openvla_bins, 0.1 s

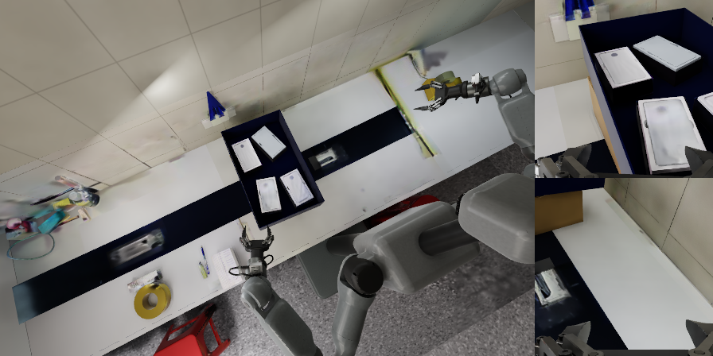R 686 -363 1131, -68 -1 73, 11 -99 9, 89. L -45 200 1014, -5 -63 78, 100 -6 2, 89. Camera 1400, 0 -27 -96

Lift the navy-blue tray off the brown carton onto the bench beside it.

98 126 138 136 132 108 255 128 128 128 128 128 128 255
